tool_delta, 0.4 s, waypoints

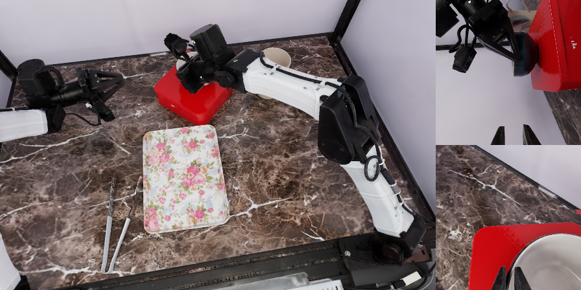R -103 589 551, -64 60 48, 60 -1 80, 9. L -264 570 510, 90 6 42, -7 100 0, 18. Camera 716, 0 88 48, 100 0 0

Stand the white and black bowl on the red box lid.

R500496505500502498491 L500500500500500500499
